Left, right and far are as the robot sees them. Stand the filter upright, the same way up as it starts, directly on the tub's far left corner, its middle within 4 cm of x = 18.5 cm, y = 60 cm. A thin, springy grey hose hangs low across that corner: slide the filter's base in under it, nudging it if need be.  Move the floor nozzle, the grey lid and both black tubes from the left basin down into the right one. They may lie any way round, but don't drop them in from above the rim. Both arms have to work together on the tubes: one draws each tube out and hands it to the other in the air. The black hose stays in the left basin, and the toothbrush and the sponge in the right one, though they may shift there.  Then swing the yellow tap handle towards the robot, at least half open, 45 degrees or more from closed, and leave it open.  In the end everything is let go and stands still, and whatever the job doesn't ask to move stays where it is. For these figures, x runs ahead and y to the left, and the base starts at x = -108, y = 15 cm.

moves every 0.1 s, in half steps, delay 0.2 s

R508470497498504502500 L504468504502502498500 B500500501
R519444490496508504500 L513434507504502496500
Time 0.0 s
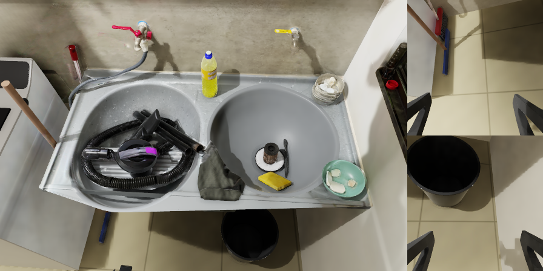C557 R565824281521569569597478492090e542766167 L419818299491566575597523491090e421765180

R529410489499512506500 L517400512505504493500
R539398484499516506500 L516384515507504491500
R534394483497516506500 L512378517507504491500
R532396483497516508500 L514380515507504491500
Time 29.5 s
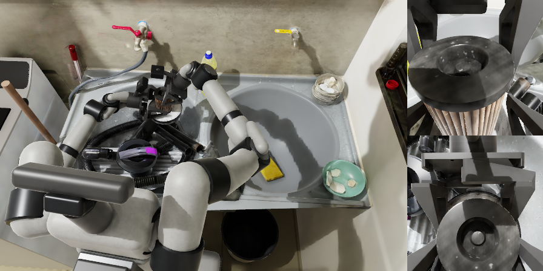C557 R462705425436577495496503600059e529664344 L466712426596528505506499400059e382698339

L500498500498500500482
L500498498498500500482
R502498502502502500520
R502498502502502500520
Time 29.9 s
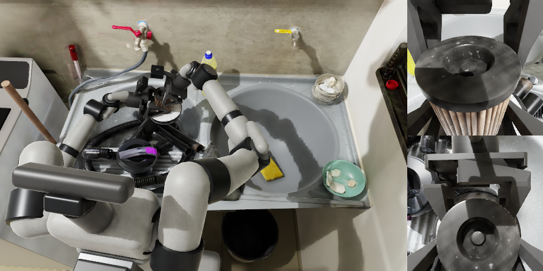C557 R462705425436577495496503600059e529664344 L466712426596528505506499400059e383698339

R498498498500500500516e502488500
R499502494e502490502 L498496502
R499502496 L498496502
R501506494 L500496502
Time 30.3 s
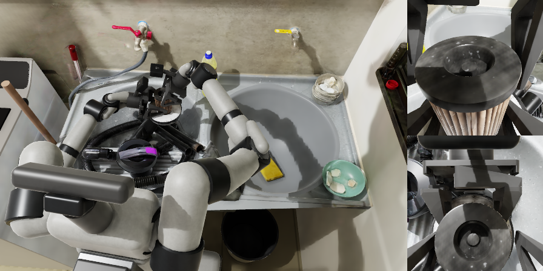C557 R461703426436577497496500600078e529664344 L466713426596529505506497400059e383698339

R499504496 L500496502
R510490496 L474490500
R520476497 L449484500
R524468488500498500485 L428484505502492502490
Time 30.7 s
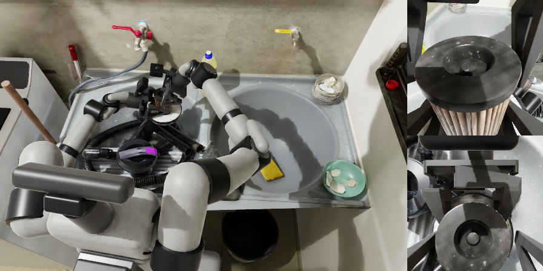C557 R462703426436577497496501600078e530663344 L465713426596529504505497400059e381697338

R519464479500498500485 L428488505502488500490
R505476471500498498493 L433494511500480500490
R501492465 L432506517500474500490
R492504463500498498500 L440508520500468500490
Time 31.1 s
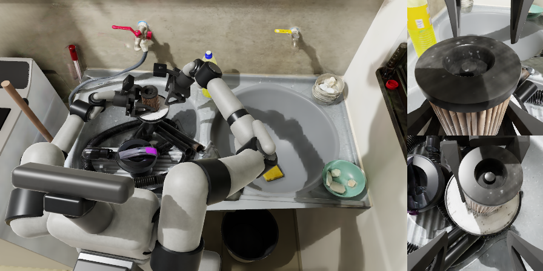C557 R465699422437578496495501600062e534661341 L450710428595529513514498401059e376697334

R490510461499498496500e518488485 L445512525500462500490
R489516459e516490485 L453512524500462498490
R492510463497498496500 L453512526500462498490
R490504465 L455510525500462498490
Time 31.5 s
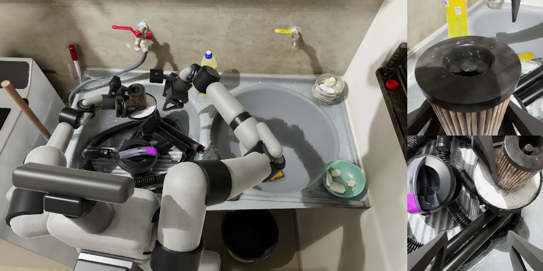C557 R463701414439579494493502600062e537660338 L438713433588530536538499408059e375701326

R488510463499498496500 L456508527500460498490
R488510461 L454506528502460500490
R490512461499500496500 L454508528502462500490
R490512461497500496500 L451510526502462498490
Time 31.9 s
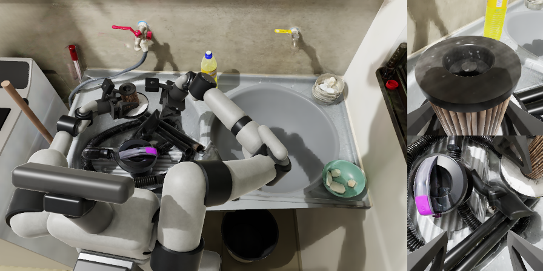C557 R461702407441580494490500600062e540659335 L429716439575529559563498422059e378705321

R490510461497498496500 L450508526502460498490
R490510461 L451508526502460500490
R490510461500498498500 L451508526502462500490
R490512461 L449506524502462500490
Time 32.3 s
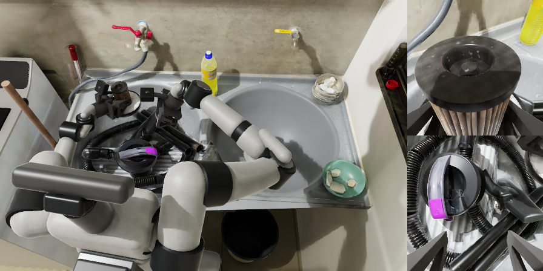C557 R458704399443582493488501599062e542659333 L419720444556528578582498442059e383709318

R488512463497500496500 L447508525500460500490
R490512461497500496500 L447512525500460498490
R488510461499498496500 L449510524502460498490
R495504479 L470502515502476500490
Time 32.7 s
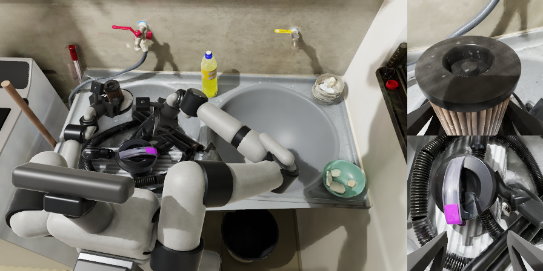C557 R456706393444583491487502599062e543659331 L410722449536528589593499463059e389712317

R497506482 L476498514502480500490
R497504480500500498500 L470496515502476500490
R494508475 L472496517504476499490
R496504486 L483496511502486500490
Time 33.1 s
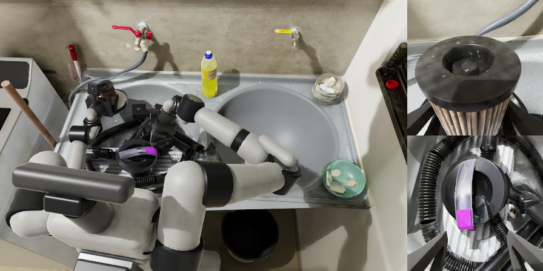C557 R454708386446583490485502599062e544659330 L401725452515528595599498485059e395714318

R499504492 L485492510502490500490
R498504488500502498500 L485492510502488502490
R498504486 L485494510502488502490
R498502490500500498500 L485494508502488500490
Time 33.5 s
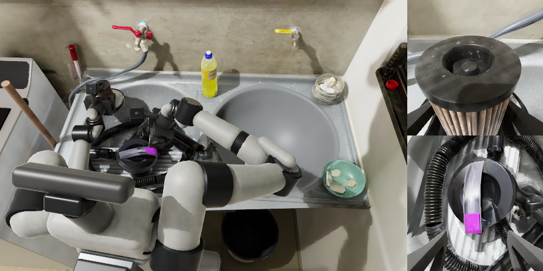C557 R453709384446583489484503599062e544659329 L397726453506528596600499494059e398714320

R499502492 L485492508504488499490
R498504490 L485490510504488499490
R499502492e500482502 L489492508502492500490
R501502496e500482502 L495490505
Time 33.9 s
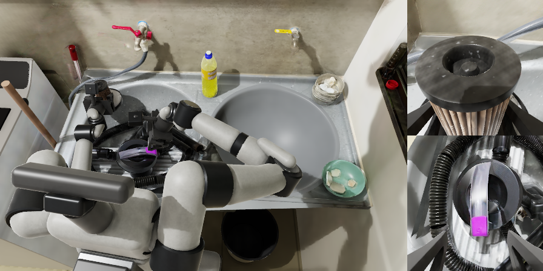C557 R452709382446584489484503599062e545659329 L395727454499528596600498502059e400714321

R502496500 L497488505
R501494506 L496488503
R501496506 L496490503
R501496506 L496490503
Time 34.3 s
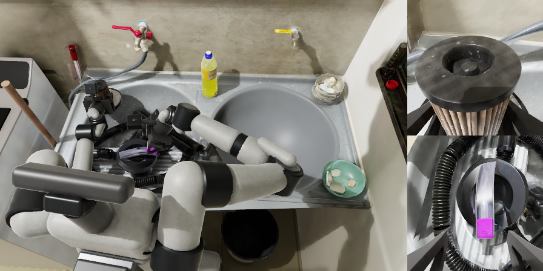C557 R452710380447584488484504599062e545658329 L395727455498528596600498503059e401714322

R501494504 L496490503
R500494502 L498492502
R500496502 L498496500
R500496502
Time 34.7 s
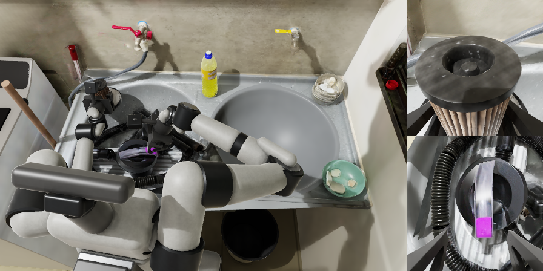C557 R452710380447584489484503599062e545658329 L394726455497528596600498503059e401714322

R500496500
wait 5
R482510503498504490500 L489502518500500502490
R464524506497508482500 L478508538503500504490
R451534498497504484500 L474506551
R453538497498504488500 L476504551503500504490
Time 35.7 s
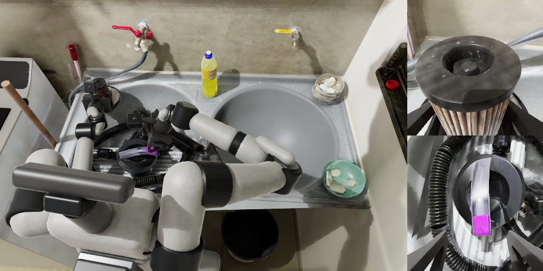C557 R452712381450586490488505599062e543658331 L393727457496527596600499504059e401713324

R465546500499504492500 L479498544
R471552495 L486490537
R474550492 L489492530
R478548487 L488496528
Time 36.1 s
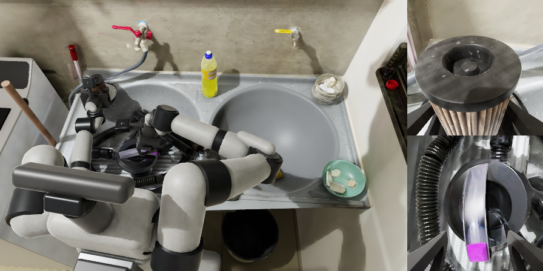C557 R443720382456589491491506599062e534663338 L387730467495526596600501505059e400709333

R485524492500498498460 L493502519
R491508493500498500460 L498504514
R497502496500498500464 L501504508500502500522
R500502498500500498483 L501496506500502500522
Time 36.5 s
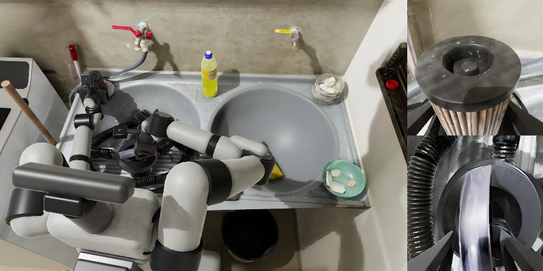C557 R440726381456589490491507599028e532667338 L385730470495525597600501505059e400706338

R500502498500500498484 L500500502500502500518
R500502498500500498484 L502500500
L502504498
L501508496
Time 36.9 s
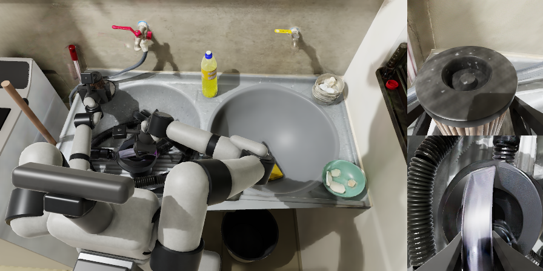C557 R440726381456589490491507599027e532667338 L385729471495524597600501504080e400706339

L502504498
R507472505
R514444514
R518424521 L502494486
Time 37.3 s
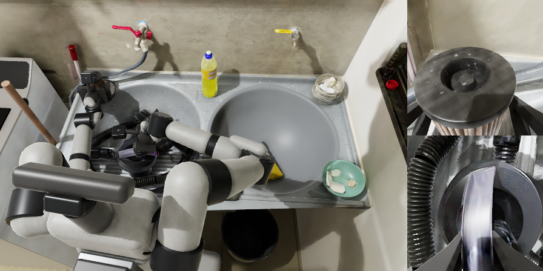C557 R440726381457590490491507599027e532665339 L385729471496524597600501504080e400706338

R513412530 L503488471
R512416524 L500486464
R512416524 L499488456
R514416522 L498484448
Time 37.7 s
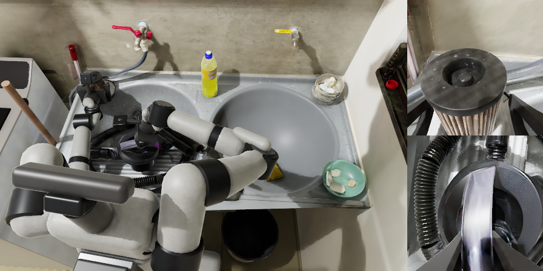C557 R444713385458590490492507599027e533659340 L386727467497524597600502503080e399708334

R508442513 L494490462
R501470506 L488480461
R497488494 L486464454496500499500
R497490496 L489466467
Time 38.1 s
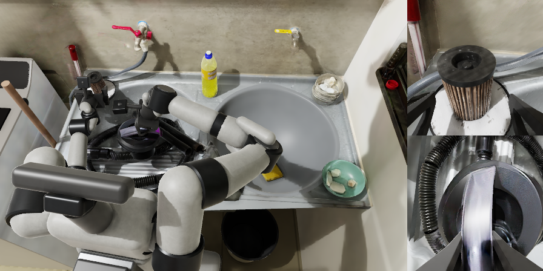C557 R446703389458590491492506599027e534654341 L386724459497525597600501503080e398712326

R497490496 L485468480498504498500
R497490496 L481462483495506497500
R499490496 L475450486500506500500
R498490498 L487458492
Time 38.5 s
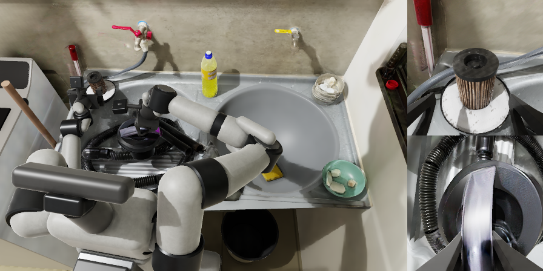C557 R446703389458590490492507599027e534653341 L382716453498527596600500502080e395713322

R498490500 L491470493498504500500
R500494500 L489472496498504498500
R500494500 L491474497
R500496500 L494476499
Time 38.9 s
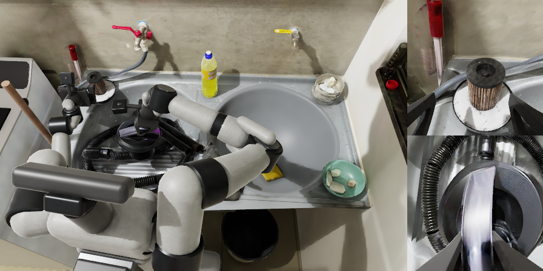C557 R445703388457590490491507599027e534653341 L379711452501528596600500498080e392712321

R500496502 L498480498500504500500
L494480499
L494478499
L496480499
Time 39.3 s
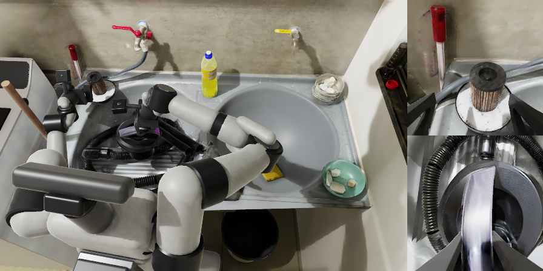C557 R445703388457590490491507599027e534653341 L377707452503528596600500497080e391711322

L498486500
L498492500
L502494500
L502494500
